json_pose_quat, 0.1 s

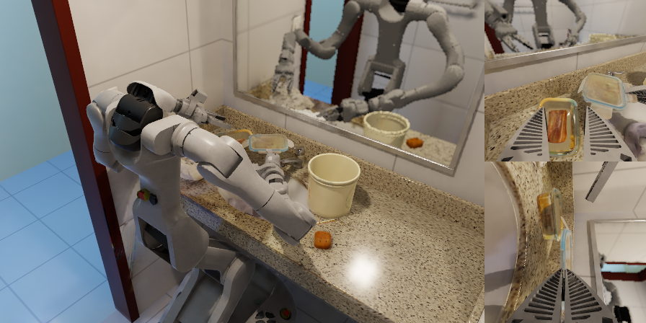R 607 45 105, 75 65 -14, 10 9 99, 1. L 600 286 166, 76 -41 -50, -47 -88 0, 73. Camera -623 -839 1087, 63 53 -56, 64 -77 0
{"right": {"position": [0.607, 0.045, 0.105], "rotation": [0.275, 0.313, 0.686, 0.596], "gripper": 0.001}, "left": {"position": [0.600, 0.286, 0.166], "rotation": [0.121, 0.841, -0.211, 0.483], "gripper": 0.073}}

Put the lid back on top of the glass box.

{"right": {"position": [0.609, 0.043, 0.113], "rotation": [0.276, 0.315, 0.686, 0.595], "gripper": 0.000}, "left": {"position": [0.600, 0.287, 0.167], "rotation": [0.122, 0.841, -0.211, 0.483], "gripper": 0.074}}
